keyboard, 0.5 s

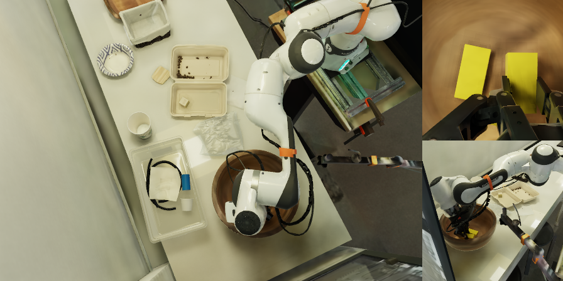R 172 1240 93, 21 95 24, 74 0 -67, 29. Camera 1296, 0 97 25, 100 0 0

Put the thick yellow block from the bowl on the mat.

> a14 r52 w19 i1 l1 x29
